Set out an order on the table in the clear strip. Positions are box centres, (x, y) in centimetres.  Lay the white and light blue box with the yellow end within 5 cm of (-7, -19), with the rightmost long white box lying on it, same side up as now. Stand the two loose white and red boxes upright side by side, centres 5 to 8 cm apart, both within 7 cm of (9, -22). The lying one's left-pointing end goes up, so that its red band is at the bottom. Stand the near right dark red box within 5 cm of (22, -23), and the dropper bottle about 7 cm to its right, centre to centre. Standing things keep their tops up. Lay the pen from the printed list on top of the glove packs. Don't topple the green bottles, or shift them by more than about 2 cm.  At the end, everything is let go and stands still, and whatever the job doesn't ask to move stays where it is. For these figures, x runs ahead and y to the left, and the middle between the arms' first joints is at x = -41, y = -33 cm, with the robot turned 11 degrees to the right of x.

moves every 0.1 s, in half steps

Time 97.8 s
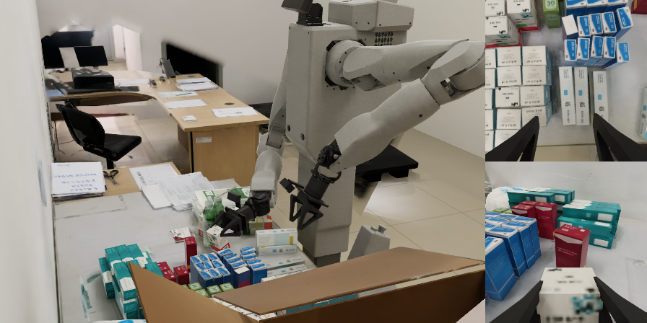C520 R480706644429515432431499572044e539680787 L541676597453587485468500595052e651561588

R488514481494500504500
R489518490
R488512491
R491506490
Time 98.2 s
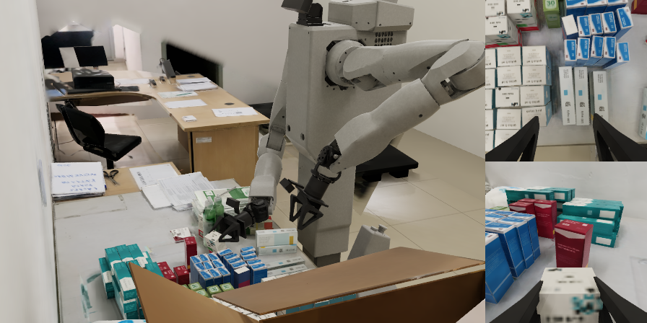C520 R478710641428512431431499572044e540680783 L541676597453587485468500595052e651561588

R495504492
R498510495
R498516499
R498516499
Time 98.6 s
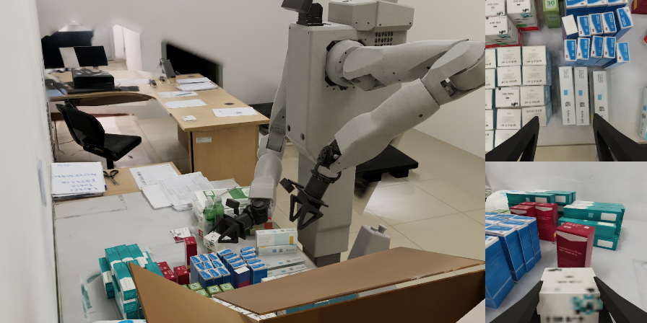C520 R478710640428510431431500572044e540680782 L541676597453587485468500595052e651561588

R499514502502498501525
R499514502502498501525
R497508501500500500517
R497502501
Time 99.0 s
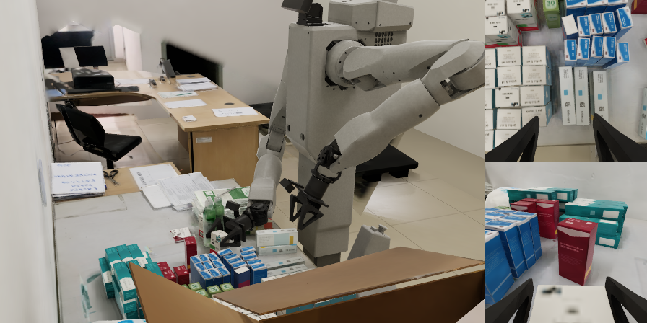C520 R478712640429510431430499572067e540680781 L541676597453587485468500595052e651561588

hold
hold
hold
hold
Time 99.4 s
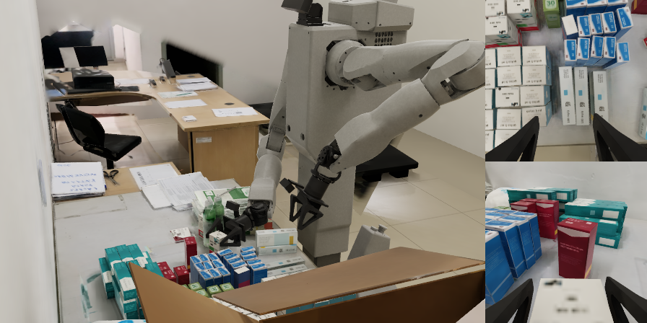C520 R478712640429510431430499572067e539680782 L541676597453587485468500595052e651561588

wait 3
R503474503503500499500
R508448507505500498500
R517422511509500493500
R518416515514500490500
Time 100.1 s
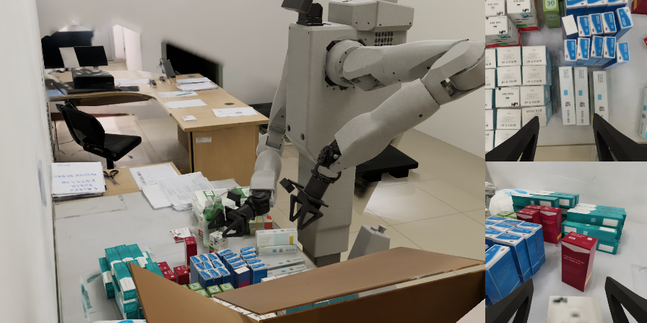C520 R480701641430516431430498571067e539680785 L541676597453587485468500595052e651561588

R519408524522496487500
R525408530526492482500e509502527
R516420542525484484500e499498538
R512438547521478484500
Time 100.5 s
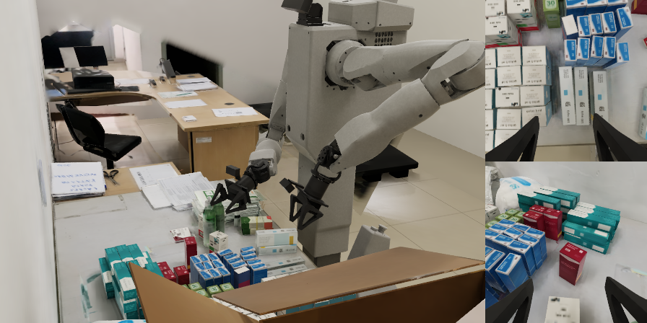C520 R484684646438536430424495565067e537679791 L541676597453587485468500595052e651561588

R510466553520470486500
R489474560519470490500
R476478559515470495500
R470478557512468496500
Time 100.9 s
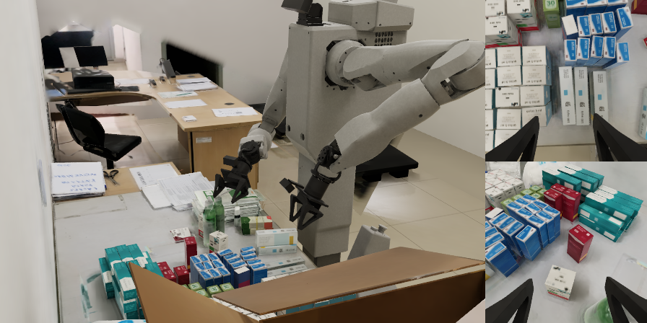C520 R486681656459549423411496545067e527674803 L541676597453587485468500595052e651561588

R476490555512466496500
R471496555514466497500
R470500553513466499500e404424565
R471500549513466499500e405418557
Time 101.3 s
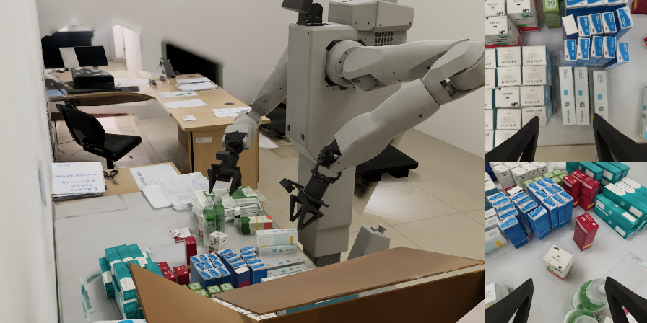C520 R483681664478556420403497525067e513664814 L541676597453587485468500595052e651561588

R470504547515464499505
R459504549516466502505
R454506545516470504500
R461508541514468503500
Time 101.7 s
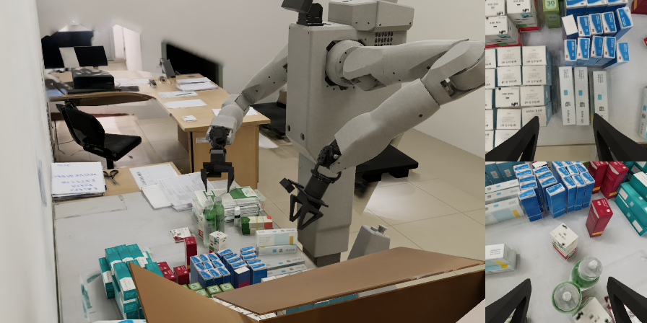C520 R481682673500564423400499498071e498650822 L541676597453587485468500595052e651561588

R463512537516468504500
R457514535516468504500
R455512530515468506500
R455514530514468507500
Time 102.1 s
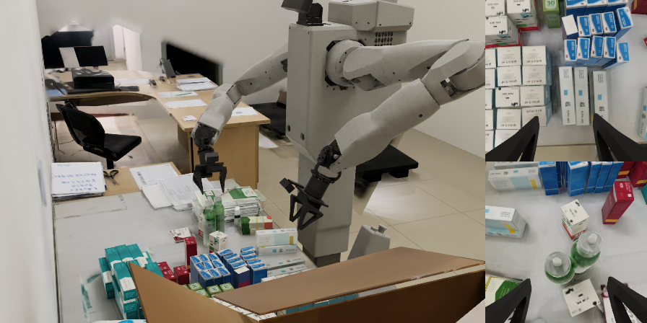C520 R476687680521572434404501470071e487638822 L541676597453587485468500595052e651561588

R455518528514468509500
R455522528514466509500
R458528523512470509500
R463526514510474508500
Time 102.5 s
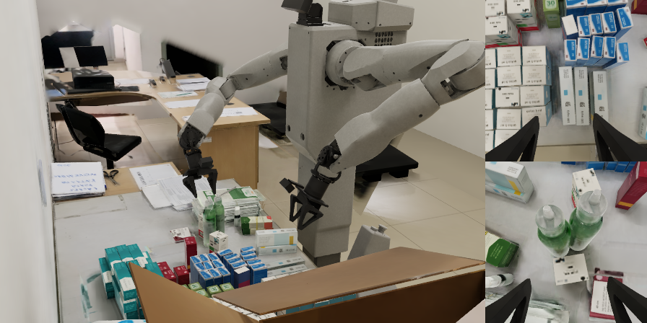C520 R469692687531579447413500450071e481631819 L541676597453587485468500595052e651561588

R476522506506478507500
R489522500505486504500
R492520497503494503500
R499520497502494501500
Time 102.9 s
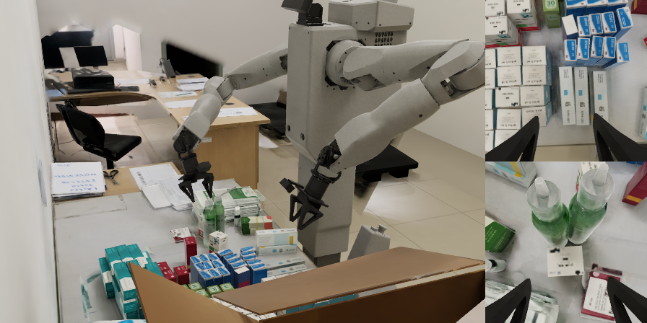C520 R467697687533581452418499442071e478629815 L541676597453587485468500595052e651561588

R501518498
R498516499502496501500
R498516499503496503500
R500518500503496503500
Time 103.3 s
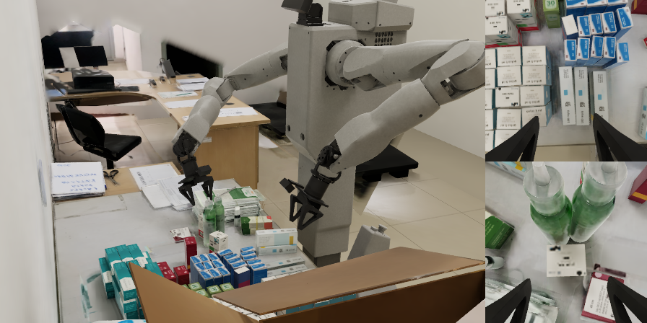C520 R467700687534582454420500440071e478630814 L541676597453587485468500595052e651561588

R499512497
R499504497
hold
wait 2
R507520494500498500500
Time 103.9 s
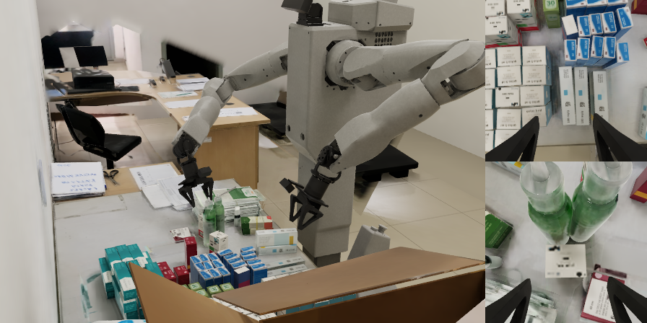C520 R467701687534582454420499440071e478630813 L541676597453587485468500595052e651561588

R516534487
R517530487499498497500
R516526487
R514530492
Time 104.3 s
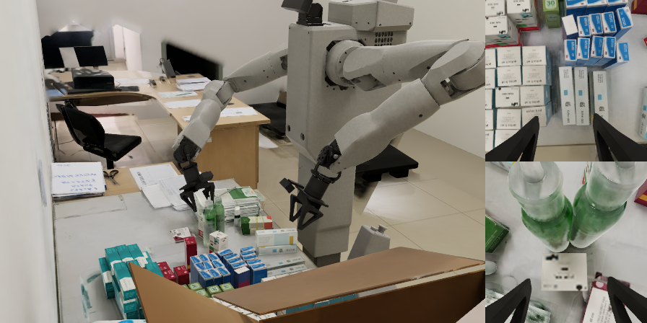C520 R468705684535582454421499438071e479632810 L541676597453587485468500595052e651561588

R508532495
R510520495
R507516494
R504514495
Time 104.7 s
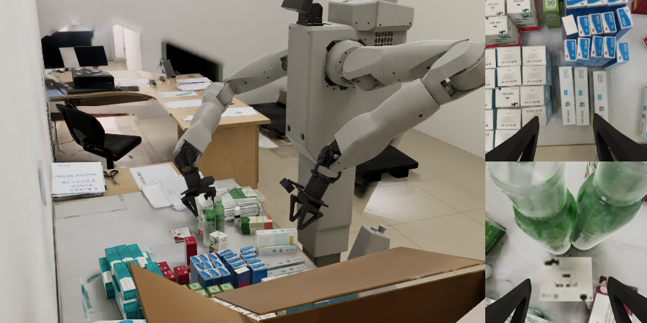C520 R470708684535582454421500438071e479634809 L541676597453587485468500595052e651561588

R504518495
R508518496
R506520496
R506516496
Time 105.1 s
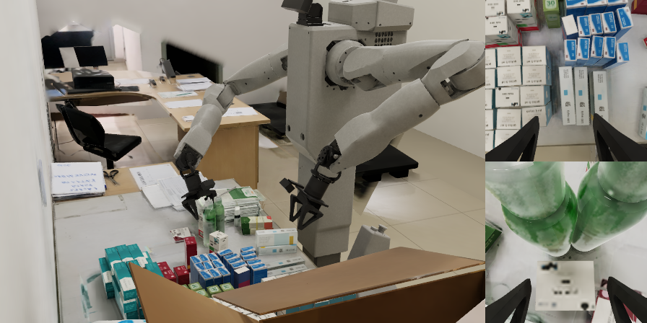C520 R470711683535582454421500438071e480635807 L541676597453587485468500595052e651561588

R503510497500500500495
R503506499500500500495
R500502500500500500492
R501502503500500500492
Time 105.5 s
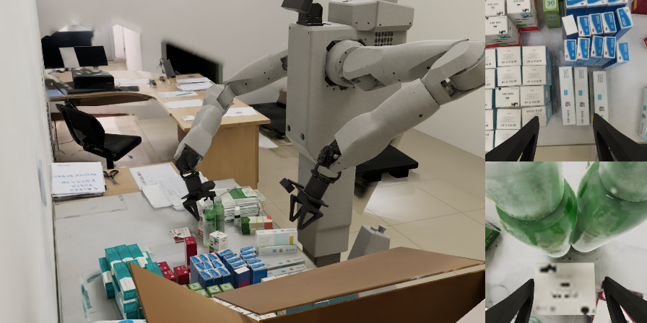C520 R470712682535582454421500438063e480636807 L541676597453587485468500595052e651561588

R502502501500500500492
R500502500500500500492
R502502501500500500492
R502502501500500500492
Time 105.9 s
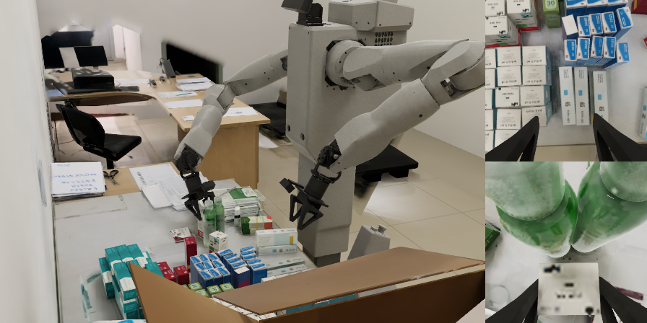C520 R470712682535582454421500438051e480636807 L541676597453587485468500595052e651561588

R502502501500500500492
R500502500500500500492
R500502500500500500495
R500502500500500500506
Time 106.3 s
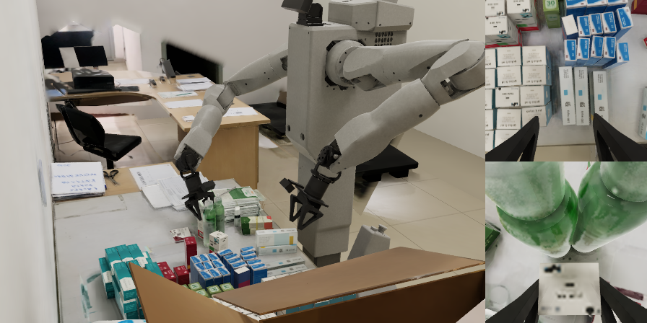C520 R470712682535582454421499438050e480636807 L541676597453587485468500595052e651561588

hold
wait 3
R498486499
R497470501
R488462498
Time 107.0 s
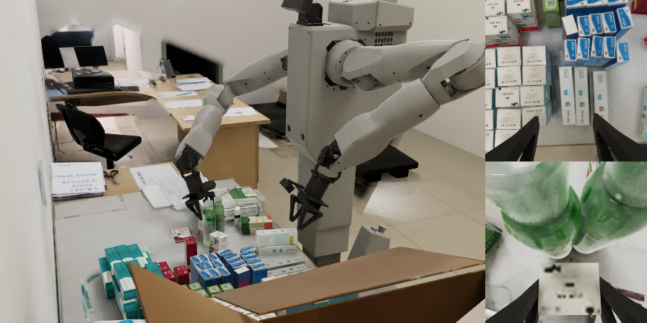C520 R472712682536582455422500438050e480636807 L541676597453587485468500595052e651561588

R481460493
R455456483499502502500
R433448473
R427446460496502505500
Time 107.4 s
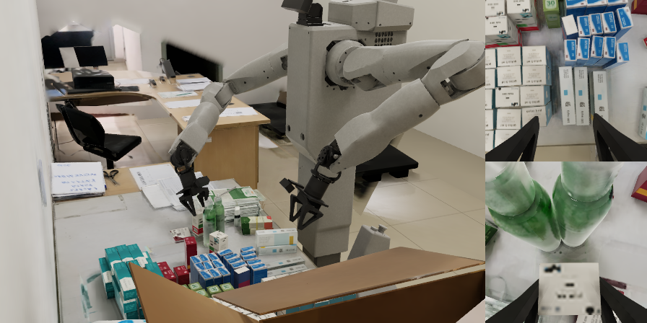C520 R464707681534583455421500439050e478633805 L541676597453587485468500595052e651561588

R439446446
R452454444497500503500
R477454436497502501500e491500448
R492454429e494504447
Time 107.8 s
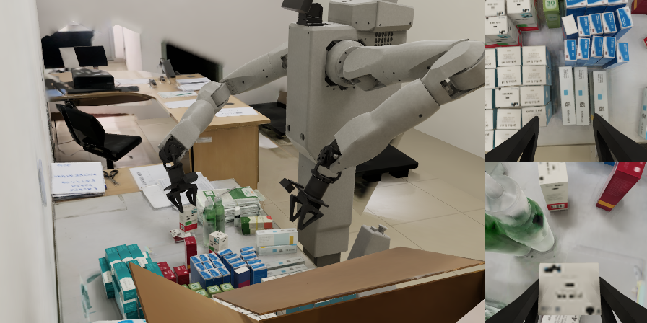C520 R455699671532582453420497441050e475632796 L541676597453587485468500595052e651561588

R501458432498502499500
R522464434499502497500
R530462434
R534460431496504499500
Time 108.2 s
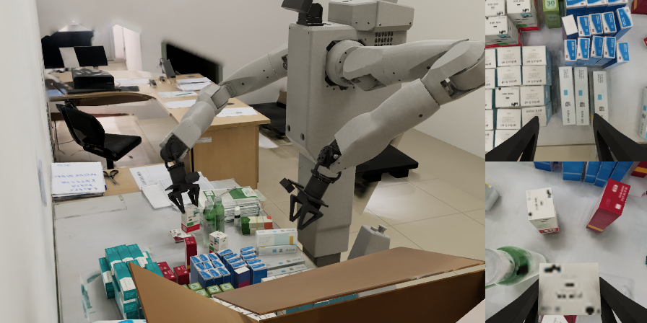C520 R459695659532582453419498442050e475632787 L541676597453587485468500595052e651561588

R523468449
R531468452494500498500
R540472449497500497500
R545468442497502497500
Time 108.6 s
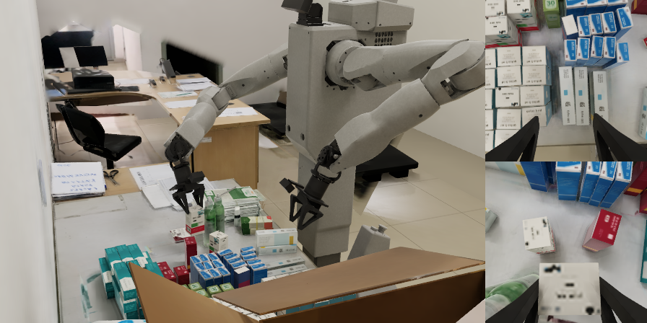C520 R464691650531582451417498444050e475634781 L541676597453587485468500595052e651561588

R556466435495502496500
R566470437494500493500e518524458
R564474441494500493500e521526461
R545490463
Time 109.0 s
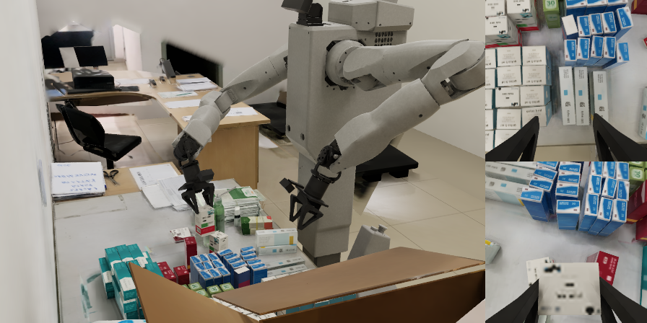C520 R474686639533579448416498445050e478637773 L541676597453587485468500595052e651561588

R548498469
R554498464499500497500
R562502459
R566516465
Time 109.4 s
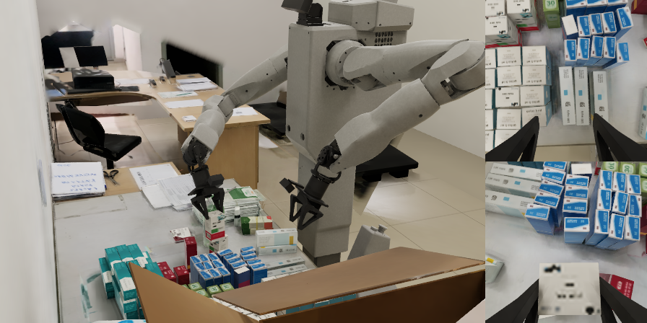C520 R483688633532579447416498446050e481640769 L541676597453587485468500595052e651561588

R567536474501498498500
R547536489
R530544498504502501500
R516554504505502504500
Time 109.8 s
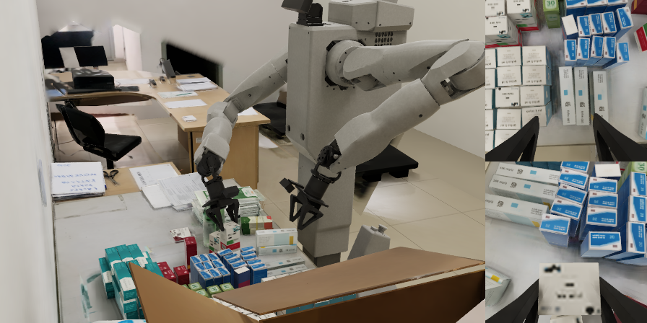C520 R493696630533579449416500445050e485645766 L541676597453587485468500595052e651561588

R511556504505502504500
R511540504
R509528499
R505524498500498500500
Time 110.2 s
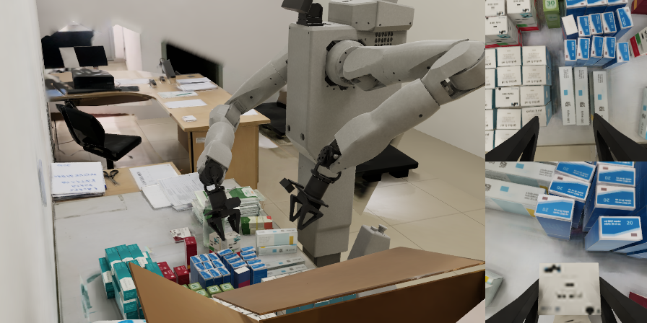C520 R493706632531581450416499446050e488648766 L541676597453587485468500595052e651561588

R499524497
R501518498
R501512496
R501508498
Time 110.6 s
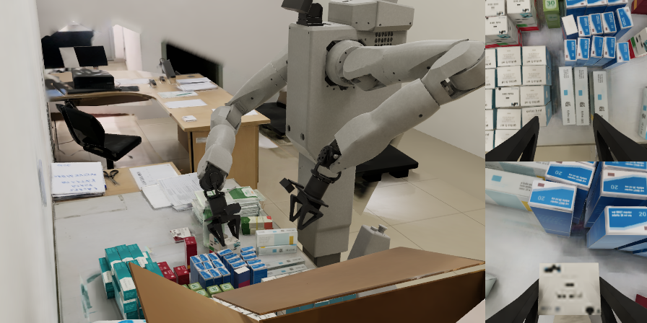C520 R493710632530582451416499446050e489649765 L541676597453587485468500595052e651561588

R501508498
R501508498
R499508497
R501508498
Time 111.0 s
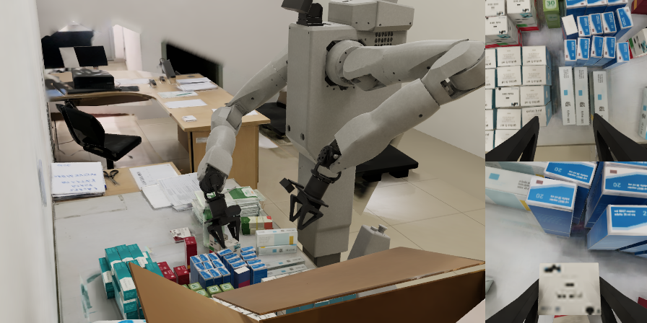C520 R494712631531581450416499446050e490649764 L541676597453587485468500595052e651561588

R500508500502502501519
R499508502502502501519
R501504503503500499514
hold
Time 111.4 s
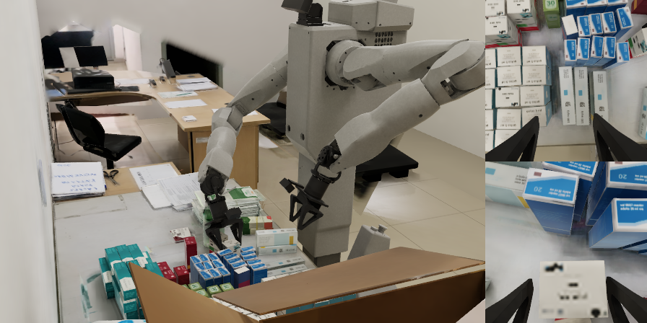C520 R494714631530582451415499447068e490650765 L541676597453587485468500595052e651561588

R499492497
R499494497
R498494499
R498496499
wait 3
R496474511
R491448520
R490426539500502504500
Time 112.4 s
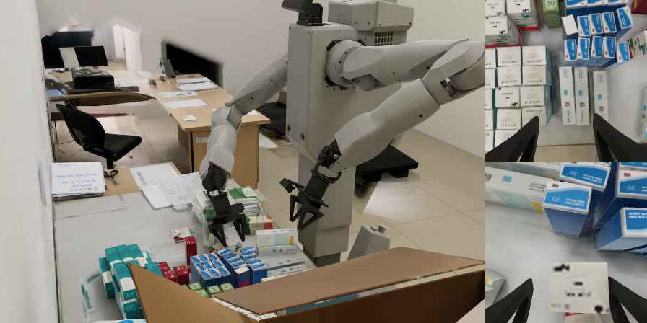C520 R496711633532582452416501445068e489649766 L541676597453587485468500595052e651561588

R474418552503506510500
R488424579507508511495
R501434596509510512495
R512454594507508509492
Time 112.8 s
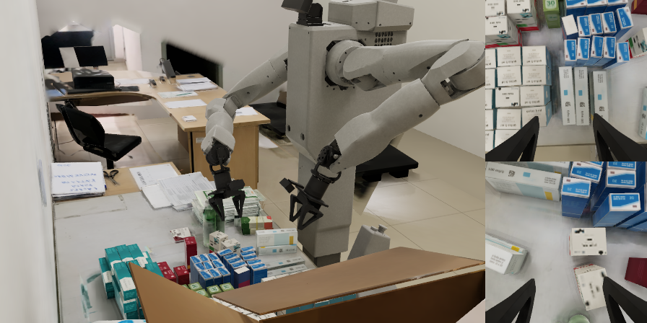C520 R495693648523586454413496450062e483644781 L541676597453587485468500595052e651561588

R509472584508506507493
R512484577509506505495
R510490553506504502500
R512494554504504501495
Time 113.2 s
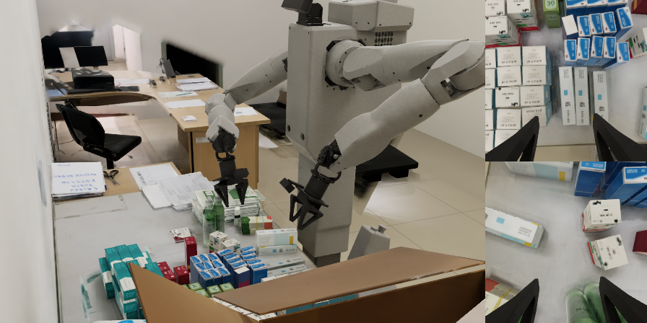C520 R497689660518589457412496453056e481642793 L541676597453587485468500595052e651561588

R508498565506506502495
R513498580506506500500e465438566
R499502561506504502500
R476488553502506505495
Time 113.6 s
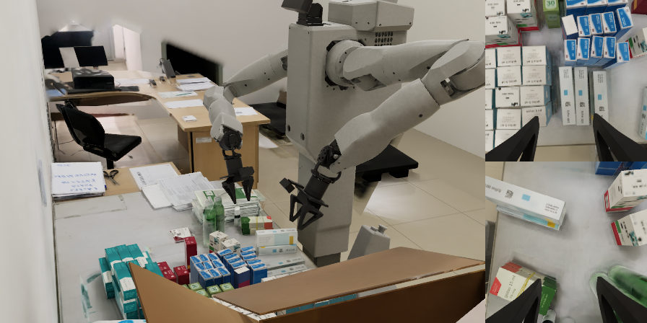C520 R501691673518590460410499456051e479636803 L541676597453587485468500595052e651561588

R476492559502508507495e488460557
R497504578506506500500e495462566
R492508561504504500500
R482506555501506503500
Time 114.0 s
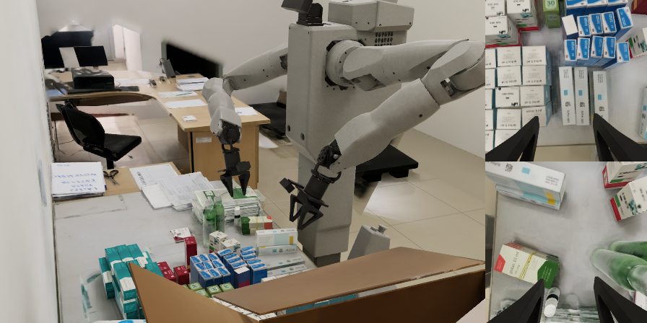C520 R498691684515591462409498459047e478629813 L541676597453587485468500595052e651561588

R485510565503506503500
R493510576504506501500
R489514560504506500500
R491520554e509480546
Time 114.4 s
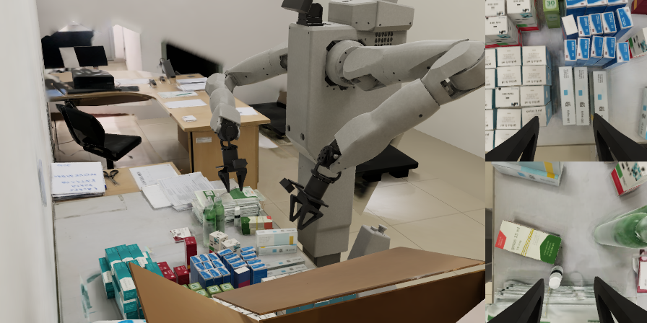C520 R496692696513592463407498463047e480627823 L541676597453587485468500595052e651561588

R495518547502504501500e508480541
R497516550
R490512545
R489508530502504501500
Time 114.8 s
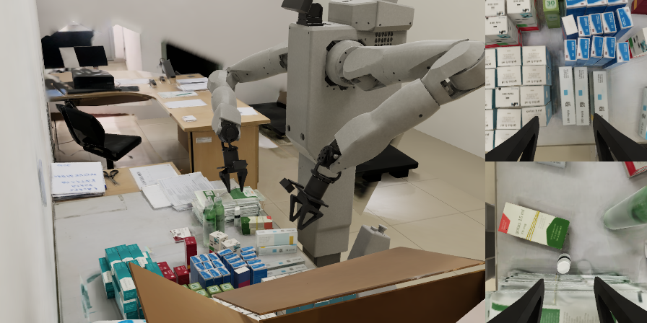C520 R497696703513592464407499464047e482625829 L541676597453587485468500595052e651561588

R496514518
R501518509
R502520507
R498518506
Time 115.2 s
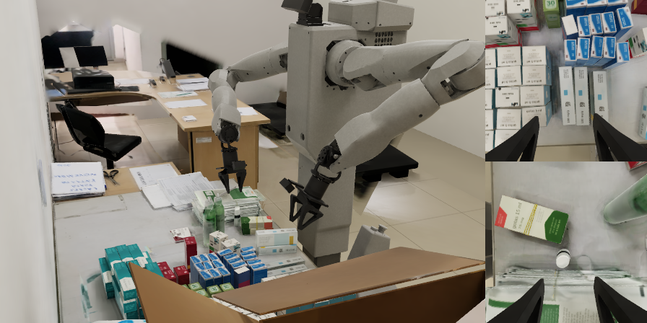C520 R496697705512593464406499465047e483624831 L541676597453587485468500595052e651561588

R497520508
R498518506
R500518506
R500514504
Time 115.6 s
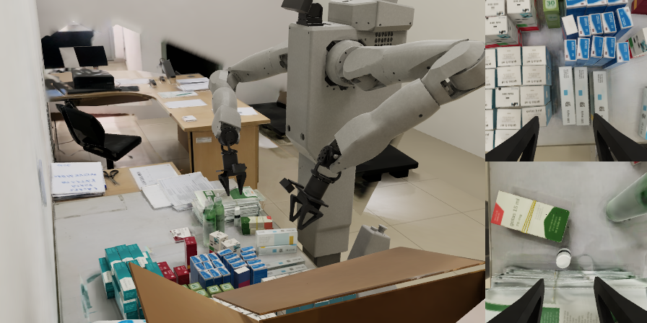C520 R496700706513593464406499465047e483625831 L541676597453587485468500595052e651561588

R499508504
R497504501
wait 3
R507520494
R516536487
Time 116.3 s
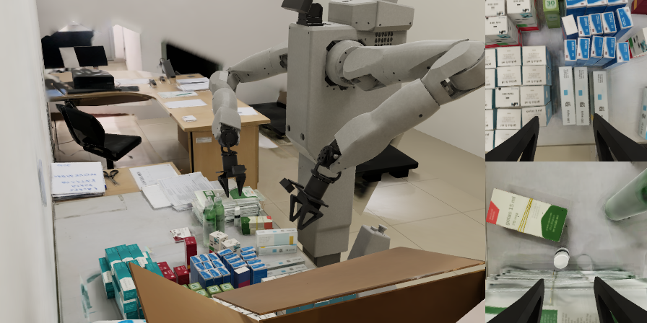C520 R495703706511593464406498465047e484626831 L541676597453587485468500595052e651561588

R521534490
R521530490
R508526490
R501528492e514526492
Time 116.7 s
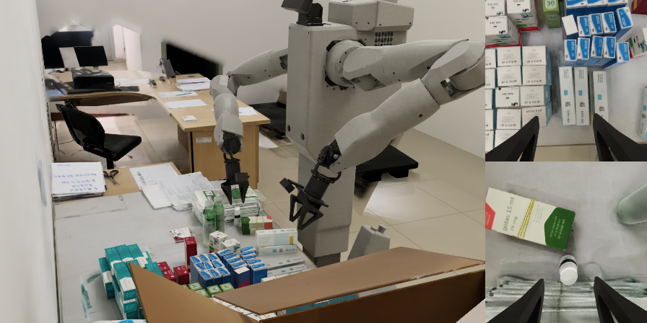C520 R497709704511593464406498465047e485630828 L541676597453587485468500595052e651561588

R500516496e512520496
R511518498
R510516497
R504516495
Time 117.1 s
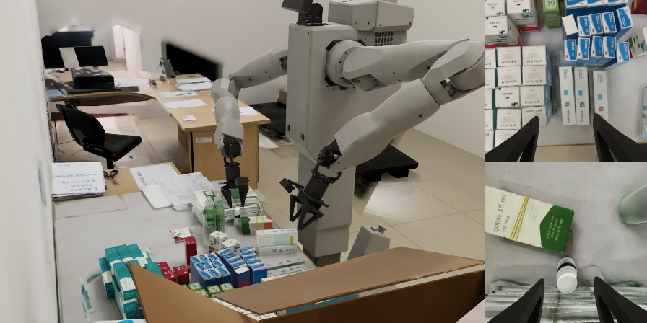C520 R498712704511593464406498465047e486632828 L541676597453587485468500595052e651561588

R503514492
R504516495
R506516496
R505510498500500500495
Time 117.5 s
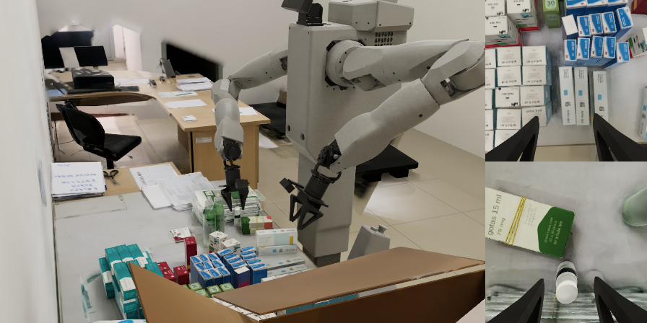C520 R498714703512593464406499465046e486634827 L541676597453587485468500595052e651561588

R503504499500502500495e508510501
R503500499500500500492
R504500500500500500492
R500500500500500500492
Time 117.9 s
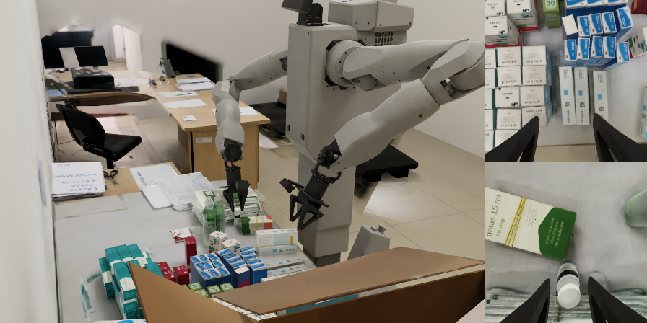C520 R498715703512593464406498465034e487635827 L541676597453587485468500595052e651561588

R500500500500500500492
R500498500500500500492
R500498500500500500492
R500500500500500500492
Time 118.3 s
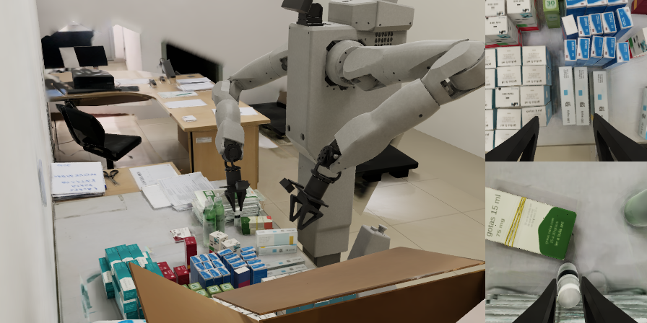C520 R498715703511593464406498465023e487635827 L541676597453587485468500595052e651561588

R500500500500500500492
R500500500500500500492
R500500500500500500495
R500500500500500500495
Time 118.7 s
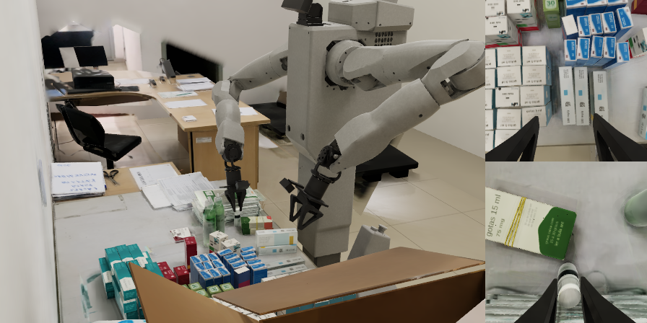C520 R498715703511593464406498465022e487635827 L541676597453587485468500595052e651561588

R500500500500500500506
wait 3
R496482499
R494464498
R475460493500502500500
